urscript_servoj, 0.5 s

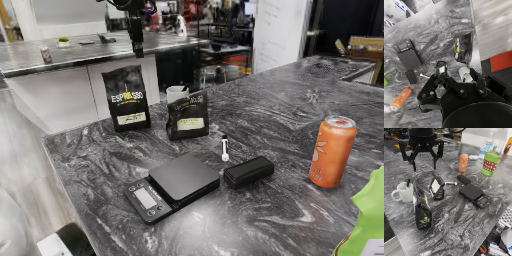R joints -1 -8 26 -105 3 99 54, 472 237 254, 3 1 -100, 51 86 2, 71. Camera 36 -367 388, 65 60 -47, 66 -75 -3
servoj([-0.0245, -0.1479, 0.4550, -1.8394, 0.0610, 1.7341, 0.9401])
rq_move(53)

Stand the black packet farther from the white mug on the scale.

servoj([0.0235, -0.0403, 0.5242, -1.7079, 0.0107, 1.6347, 1.0818])
rq_move(52)
